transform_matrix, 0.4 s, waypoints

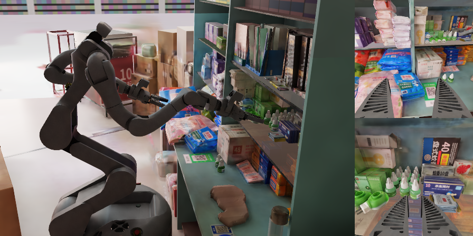R 777 -143 339, 91 14 -38, 15 -99 1, 33. L 339 261 303, 92 0 -39, -1 -100 -2, 119. Base. Camera 217 -1794 966, 8 94 -34, 100 -9 0
right matrix: 0.377 0.154 0.913 0.777 0.063 -0.988 0.140 -0.143 0.924 0.005 -0.382 0.339; gripper: 0.033
left matrix: 0.389 -0.015 0.921 0.339 -0.028 -1.000 -0.004 0.261 0.921 -0.024 -0.389 0.303; gripper: 0.119
base: 0.000 0.000 0.000

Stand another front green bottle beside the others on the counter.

right matrix: 0.376 0.152 0.914 0.792 0.061 -0.988 0.139 -0.146 0.925 0.003 -0.381 0.341; gripper: 0.034
left matrix: 0.389 -0.015 0.921 0.339 -0.028 -1.000 -0.004 0.261 0.921 -0.024 -0.390 0.303
